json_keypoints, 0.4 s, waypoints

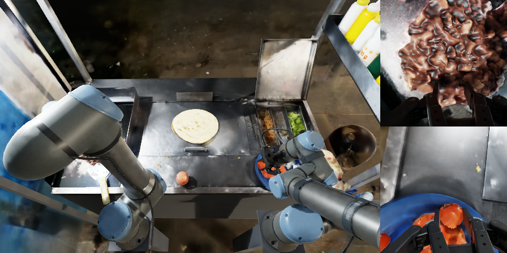R 277 -276 261, 10 30 -95, 96 20 17, 37. L 371 592 259, 0 0 -100, -44 -90 1, 40. Camera -114 38 1181, 55 3 -83, 2 -100 -2
{"right": {"points": [264.6, -312.0, 374.6, 249.3, -281.5, 256.1, 304.1, -269.9, 265.6]}, "left": {"points": [371.5, 592.4, 378.9, 357.9, 564.8, 259.1, 384.5, 619.0, 258.8]}}

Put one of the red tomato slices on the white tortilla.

{"right": {"points": [263.9, -314.2, 379.5, 248.3, -284.0, 261.0, 302.6, -272.6, 270.1]}, "left": {"points": [371.5, 592.6, 378.9, 357.9, 565.0, 259.1, 384.4, 619.1, 258.8]}}
